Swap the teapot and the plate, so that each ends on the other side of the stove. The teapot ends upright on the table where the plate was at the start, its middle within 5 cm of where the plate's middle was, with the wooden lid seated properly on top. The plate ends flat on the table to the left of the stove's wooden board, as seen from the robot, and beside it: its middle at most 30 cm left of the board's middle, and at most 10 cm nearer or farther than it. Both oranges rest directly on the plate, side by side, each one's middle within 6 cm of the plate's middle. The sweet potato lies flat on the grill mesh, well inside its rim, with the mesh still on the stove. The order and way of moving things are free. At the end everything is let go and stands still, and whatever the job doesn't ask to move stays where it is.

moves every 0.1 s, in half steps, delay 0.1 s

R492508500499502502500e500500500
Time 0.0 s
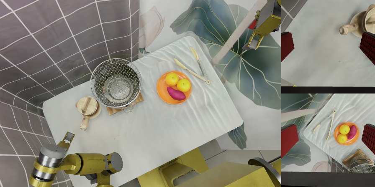C576 R600696351498600500464499407083e603624279 L417750255487595527543481588085e469727237

R471528506500510508500e499500497
R441558503497520518500e497502497
R414582494494530525500e494502492
R394598484489540528500e493502489
R384608468485550529500e492502491
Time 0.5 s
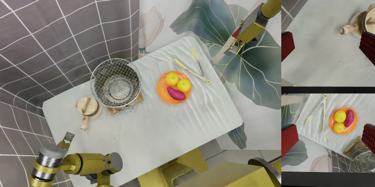C576 R584711349482598497449488415083e602625278 L417750255487595527543481588084e469727237

R384612454480558530500e491502487
R396610443475564528500e492502491
R414608438470570522500e494504494
R438604435469572513500e494504494
R462596434470568508500e494502492
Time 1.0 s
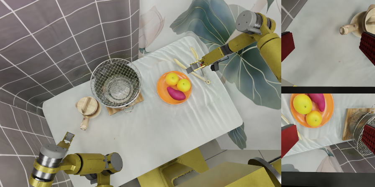C576 R556742335456590495417457465083e600625275 L417750255487595527543481588084e469727237

R484586436472564504500e494502492
R502572446477554501500e495502494
R510552461484540497500e497502495
R509528478490524497500e499500496
R504510495498510499500e500500500
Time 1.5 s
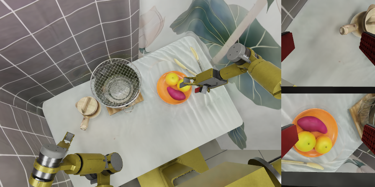C576 R553761319453588498413454517083e599626273 L417750255487595527543481588084e469727237

R503500505
R501498509
R500498508
R500500506
R502500507
R501498504
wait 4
R499504502e501502504
R497510503498506499500e500504508
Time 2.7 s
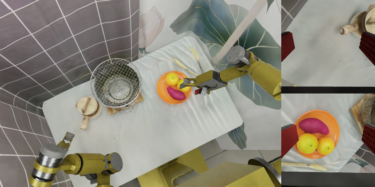C576 R553762319453588499413454520083e599626273 L417750255487595527543481588084e469727237

R492520504496514499500e500504508
R487528507496520499500e500508513
R485536508497526497500e500510515
R484542505494532498500e499512518
R480544502494536500500e499514523
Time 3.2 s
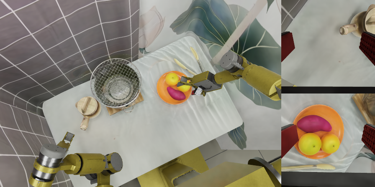C576 R551770322456589506418457538083e599628276 L417750255487595527543481588084e469727237

R480544502494542500500e501516523
R480544498491544501500e501518525
R481544494491546503500e499520529
R483540493492550504500e501522530
R486534491492552506500e502522528
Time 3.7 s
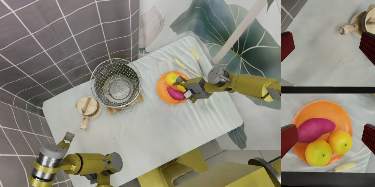C576 R546781323460590519444460572083e599632283 L417750255487595527543481588084e469727237

R487530488493552508500e501524530
R494526486493552508500e501524530
R497520482493550510500e504524528
R500512485495552511500e504524528
R503508482495548511500e504524526
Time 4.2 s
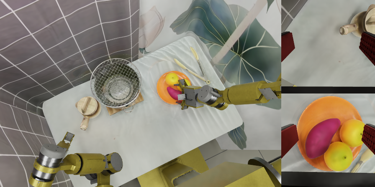C576 R544788322467588534492461592083e599639290 L417750255487595527543481588084e469727237

R507504483495546511500e503522524
R511502485495542509500e504520522
R510500486497536510500e504520520
R510496488498530508500e504516516
R511496491498524506500e503512511
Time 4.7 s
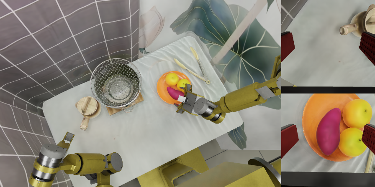C576 R547788318474586543533466588083e600644296 L417750255487595527543481588084e469727237

R507496492498518506500e501510509
R504498495499510504500e502506507
Re499504502
hold
hold
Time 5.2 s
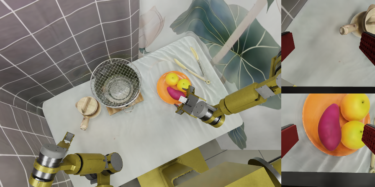C576 R548787317477586545544468584083e601646298 L417750255487595527543481588084e469727237

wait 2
R501500498500500500479
R501498498500500500479
R500498500500500500485
Re509510513
Re509510513
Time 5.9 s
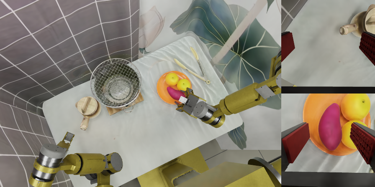C576 R548787317477586545545468583059e601646298 L417750255487595527543481588084e469727237

hold
hold
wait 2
R488522511497502501500e493520508
R469572539493504502500e477558520
R463608560492506504500e469586526
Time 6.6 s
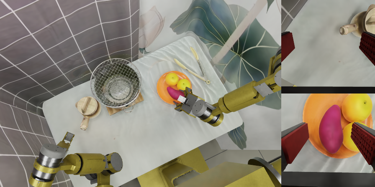C576 R546791319476587544546470583060e601650301 L417750255487595527543481588084e469727237

R476588549495504503500e475572520
R495538522e491532508
R503508505
hold
hold
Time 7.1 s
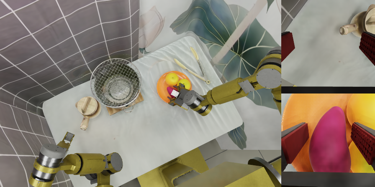C576 R542805328476587542549473583060e597661304 L417750255487595527543481588084e469727237

hold
R500500500500500500495
R500500500500500500495
R500500500500500500495
R500500500500500500492
R500498500500500500492
R500498500500500500492
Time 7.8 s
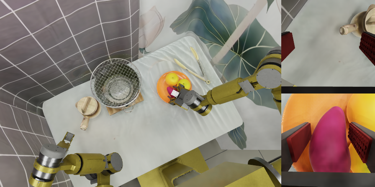C576 R542805328476587542548473583051e597661304 L417750255487595527543481588084e469727237

R500488500500500500492
R500478500500500500492
R498472499500500500492
R500472500500500500495
R499472502500502500495
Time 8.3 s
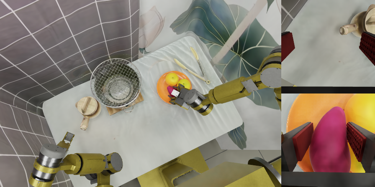C576 R541801327476588542548473584046e598658304 L417750255487595527543481588084e469727237

R499474502500502500506
R500486500
hold
hold
hold
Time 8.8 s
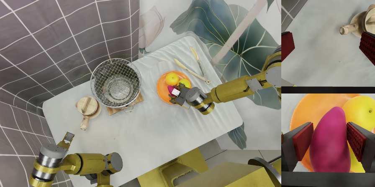C576 R541797327476588542548473583046e600655303 L417750255487595527543481588084e469727237

hold
R497498501e500498500
R495492503503498499500e499496497
R490486505503496497500e499492496
R483480507501496496500e500488494
R479472508501496496500e500484492
R473468506501494496500e501482490
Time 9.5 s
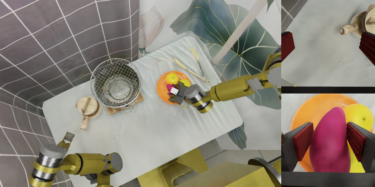C576 R539793329477588543545471584046e600653302 L417750255487595527543481588084e469727237

R467464505501492496500e502482488
R461458503501490498500e500480485
R456452499501490498500e500478485
R451448495501490498500e500480485
R446446492498488499500e501478484
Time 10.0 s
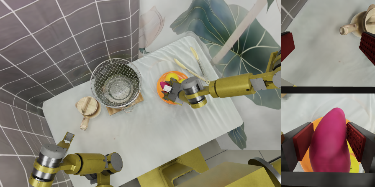C576 R529782329476588541536469588046e600648299 L417750255487595527543481588084e469727237

R443444489497486501500e501478484
R440442484497484501500e501478484
R441440482499484504500e501480484
R441440480498486506500e503480484
R444444478497484503500e500484485
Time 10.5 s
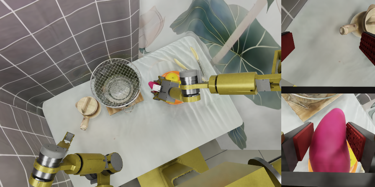C576 R513766325469588535523471593046e601642295 L417750255487595527543481588084e469727237

R448448480498484506500e500486485
R455452482498488506500e502486488
R463460484499490504500e501492490
R473470487501492504500e500494494
R486484491e499496496
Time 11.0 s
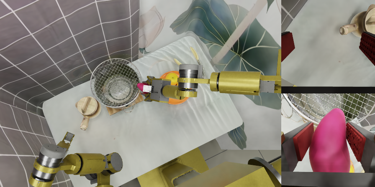C576 R501754320462587530512473595045e601639291 L417750255487595527543481588084e469727237

R494494498e499500497
hold
hold
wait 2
R491502501500498500500e496508505
R464508510499492502500e486528512
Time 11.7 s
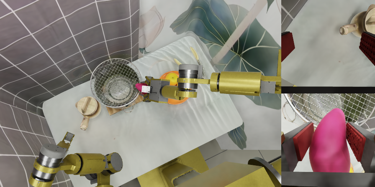C576 R499752319460587530511473596045e600640291 L417750255487595527543481588084e469727237

R433518519498488506500e471550520
R415528526500484508500e461570524
R405534529504480508500e457586522
R405534531504482508500e457594516
R414534528503482509500e461592511
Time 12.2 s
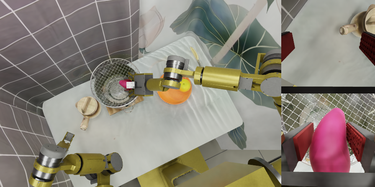C576 R478757326451584525498471596045e592655296 L417750255487595527543481588084e469727237

R430530524505484510500e471582506
R449524518506490508500e479564502
R470516510503494505500e486540498
R489508503e494516498
hold
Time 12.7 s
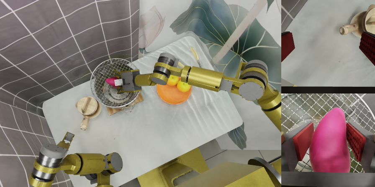C576 R464763331443579522489467594045e586672297 L417750255487595527543481588084e469727237

hold
hold
hold
R502498501500500500519
R503496499500500500519
R508490496500500500514
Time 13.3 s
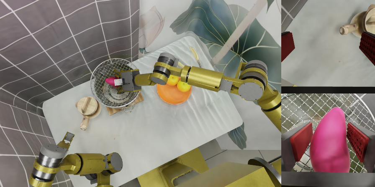C576 R464763331443579522489467594054e586672297 L417750255487595527543481588084e469727237

R512482495
R514478496
R513476498e508462494
R514474496e507462492
R515474498
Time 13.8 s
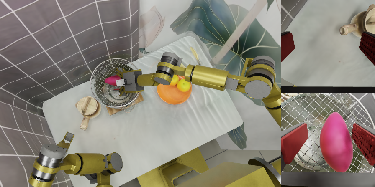C576 R467759329443579521489467594062e588665297 L417750255487595527543481588084e469727237

R513474498
R509480497
R504490499
hold
hold
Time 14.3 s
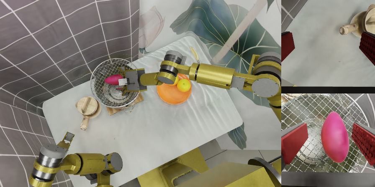C576 R469754328443580522489466593062e591659297 L417750255487595527543481588084e469727237

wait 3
R508498507499504497500e499492496
R535490528497516495500e505472489
R572478558496530492500e515446484
R608462586496544492500e525424474
R636440607495560494500e533408462
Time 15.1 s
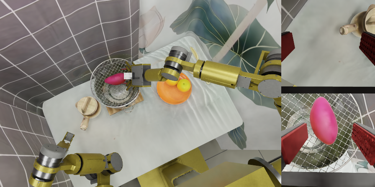C576 R480751337451582528504469595062e593651293 L417750255487595527543481588084e469727237

R665418618494572498500e541402450
R680398614492580506500e548400439
R689384598491584514500e552406432
R683380578494584521500e556414427
R664388553494578525500e553430431
